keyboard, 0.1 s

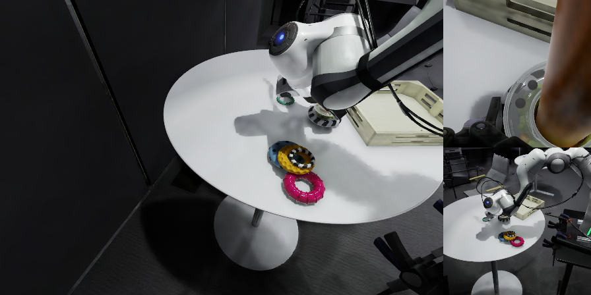R 342 400 554, 65 70 29, 42 0 -91, 88. Camera 439, 1 72 69, 100 -1 0

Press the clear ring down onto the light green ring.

-
